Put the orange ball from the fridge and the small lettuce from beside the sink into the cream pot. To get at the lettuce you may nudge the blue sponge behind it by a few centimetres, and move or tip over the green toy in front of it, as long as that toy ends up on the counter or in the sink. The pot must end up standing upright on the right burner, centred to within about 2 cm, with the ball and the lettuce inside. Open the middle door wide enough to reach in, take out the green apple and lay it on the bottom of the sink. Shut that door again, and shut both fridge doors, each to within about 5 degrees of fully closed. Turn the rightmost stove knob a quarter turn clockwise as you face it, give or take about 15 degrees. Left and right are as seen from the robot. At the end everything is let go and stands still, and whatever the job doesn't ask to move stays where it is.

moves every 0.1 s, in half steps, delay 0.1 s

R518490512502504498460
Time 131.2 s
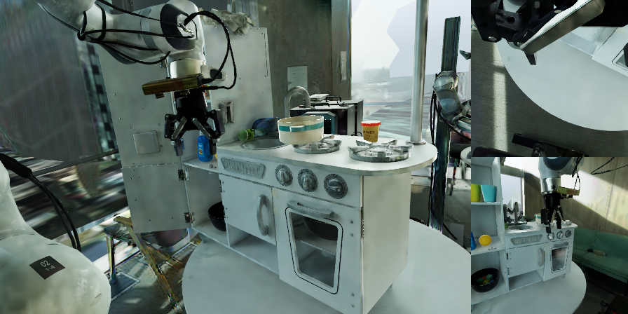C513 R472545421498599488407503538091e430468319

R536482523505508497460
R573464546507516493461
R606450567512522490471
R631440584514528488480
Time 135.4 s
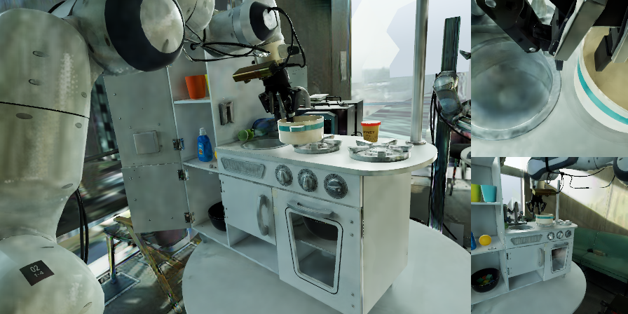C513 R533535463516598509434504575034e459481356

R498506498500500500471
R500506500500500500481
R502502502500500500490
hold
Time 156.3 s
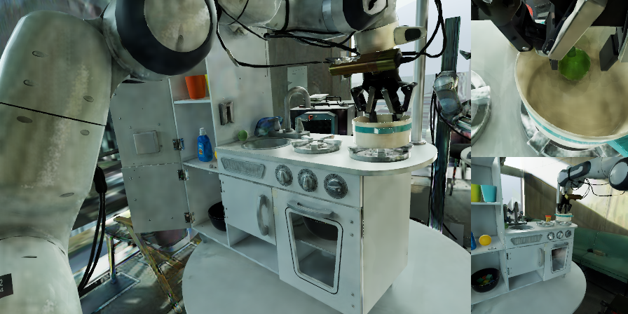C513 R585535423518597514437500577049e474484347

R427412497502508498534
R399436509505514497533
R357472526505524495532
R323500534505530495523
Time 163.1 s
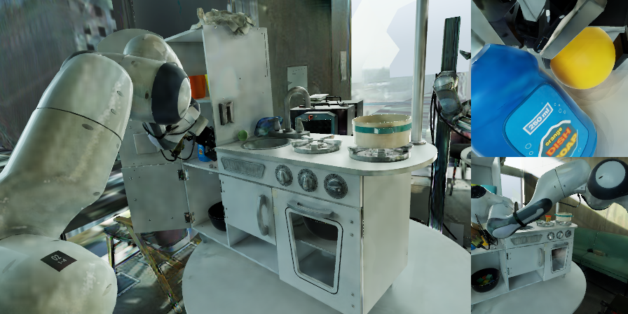C513 R484568524555572541503448586063e453499380

hold
hold
hold
hold
hold
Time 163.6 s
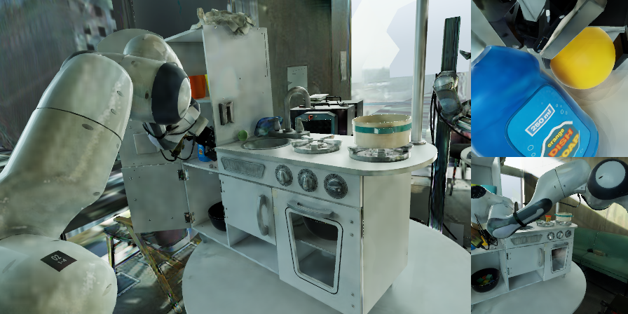C513 R484568524555572542504448585063e453499380

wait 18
R488480490
R475460481
R445438459
R418426438
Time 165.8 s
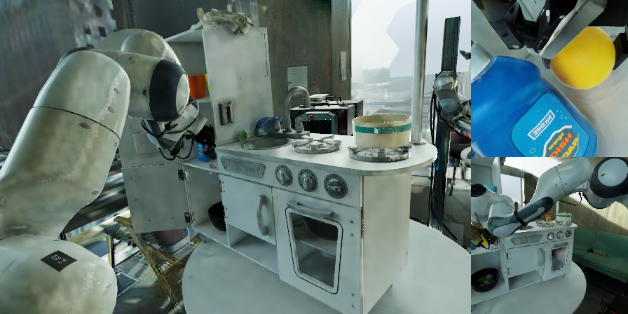C513 R483565523556571542503447585063e452496378

R389438408
R374452383494504501490
R383458354486504501490
R401456335479502502490
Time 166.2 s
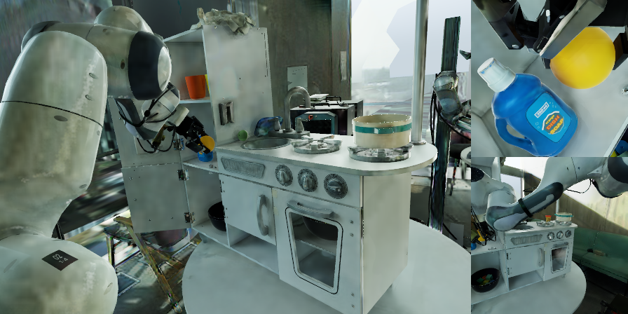C513 R468556515555571544502446584063e447486369

R442442320471500505490
R476430312464498506490
R521422315460490505490
R550420322460486505490
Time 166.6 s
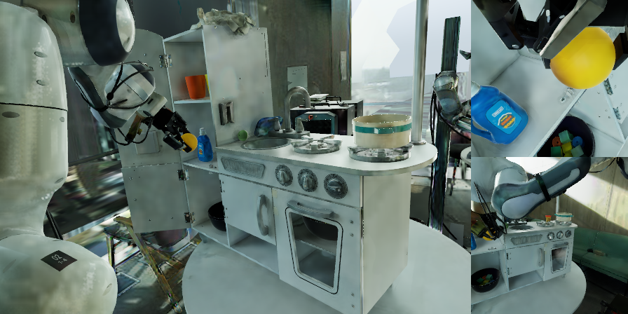C513 R458548492552577535505456590063e439475352

R584428345463478503490
R607436365465474504490
R623444387469470504490
R627448400470468507490
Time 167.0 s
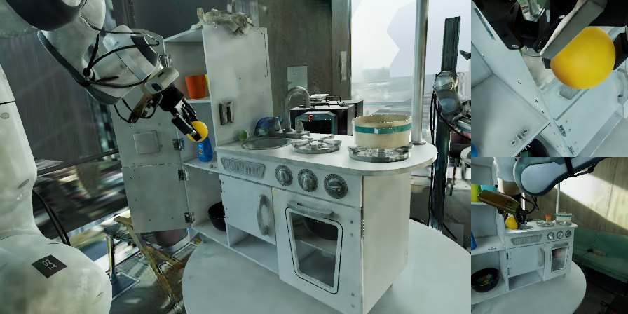C513 R473536470549583526499470596063e433469334

R627450410470466507490
R623450417472466507490
R623452421472464507490
R620452425472464507490
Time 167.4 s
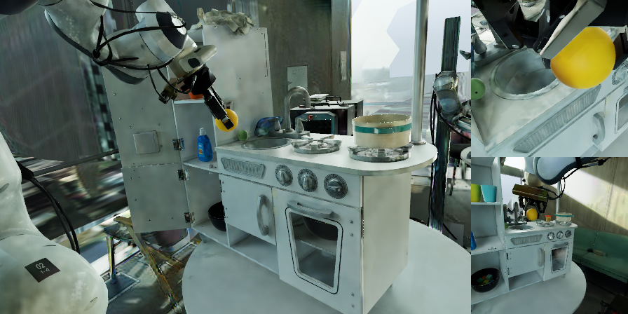C513 R496529455545587521489482598063e432468326

R623452432474462509490
R627452440476462510490
R632456447480462510490
R637462454480460510490
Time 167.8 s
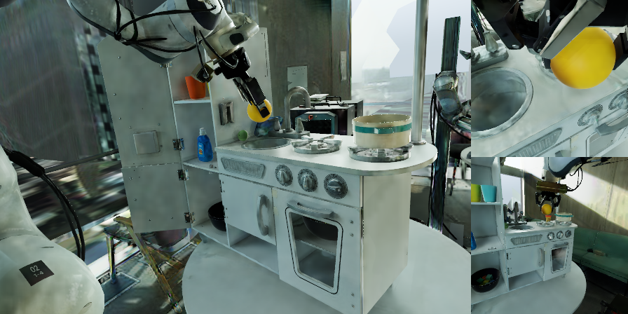C513 R518523440541589518476492597063e434468323

R642470461482460511490
R648476471484458509490
R653480476486458510490
R657482479488458510490
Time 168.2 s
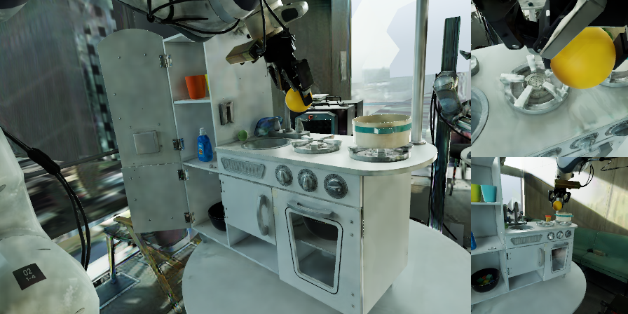C513 R541518428537591518463497593063e440468325

R658482481488458512490
R660480483488458512490
R646488493490460510490
R632498502492462509490
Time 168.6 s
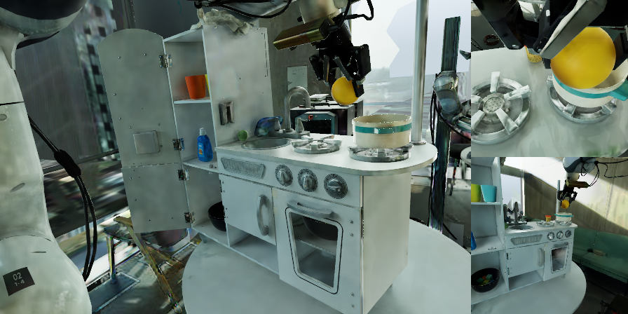C513 R565515417531593519450499587063e451471332

R594530518493468507490
R562556528495472507490
R526580537495478507490
R504588543497480506490
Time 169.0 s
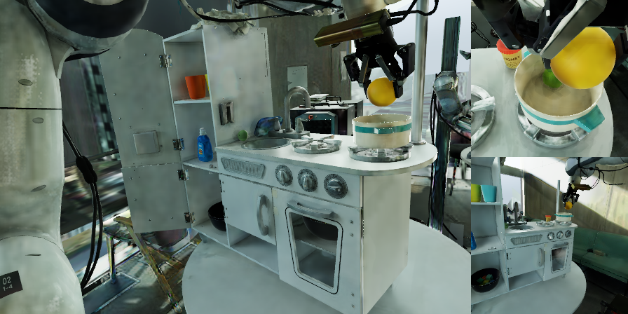C513 R580519413527594518443501582063e461475338

R496582544500484502490
R488576541502484502490
R485560538502486502490
R483546537502486500490
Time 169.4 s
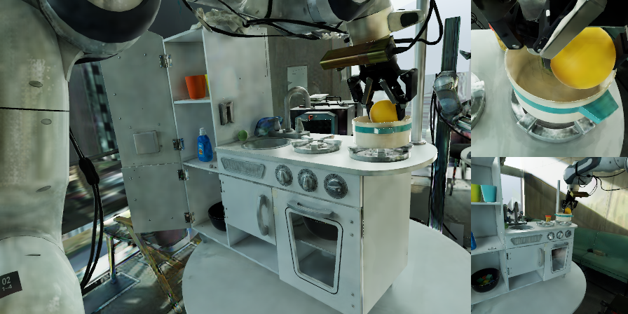C513 R582531414526595517442501581063e463476339

R483532535502486502490
R484518534502486500490
R484506534502486500490
R485502534502486500490
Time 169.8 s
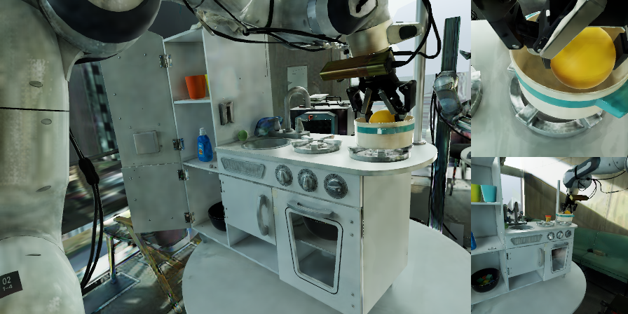C513 R581535414526595517441501581063e463476339

R484502534502486500490
R484502534502486500490
R487500528502488502514
R492500519502492502513
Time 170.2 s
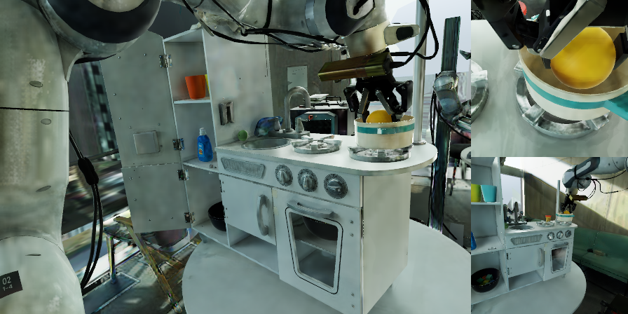C513 R580535417525595519439501579063e463476340

R499500508502496500513
R504500503500500500507
R504500501
R504500499
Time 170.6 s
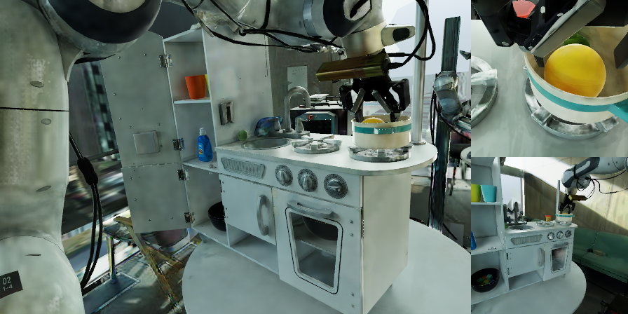C513 R579535418524595520436500577076e463476340

R504500499
R504500499
R504500499
R504500499
R504500499
R504500501
R504500501
R504500501
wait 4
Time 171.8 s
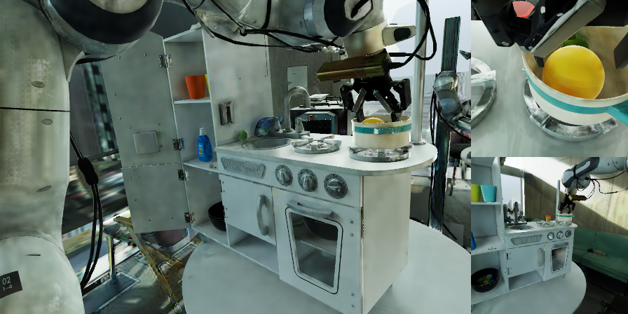C513 R579535418525595520437500577076e463476340

hold
hold
hold
R493476495
R488454490
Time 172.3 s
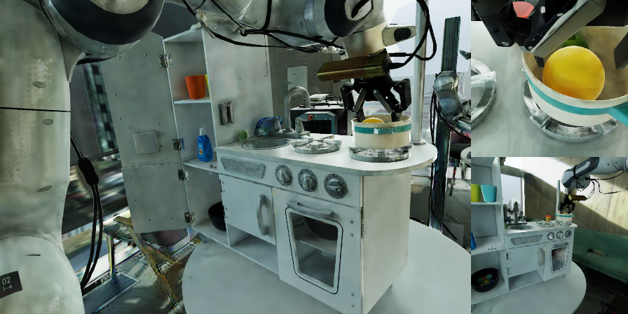C513 R580535418525595520437500578076e463476340

R466430484
R448412476
R413428477500500500500
R383450484
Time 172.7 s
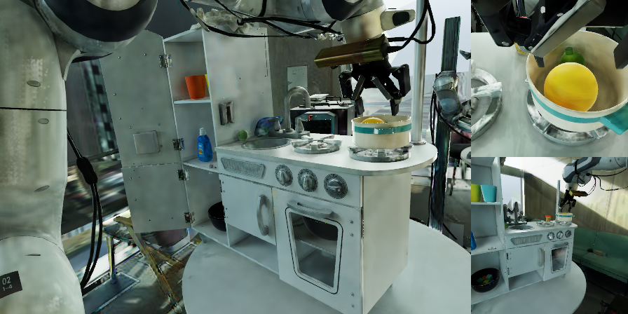C513 R578526418525594521437500578076e461475338

R345484491501498496500
R316512492501498496500
R302534493503500494500
R300548491506500491500
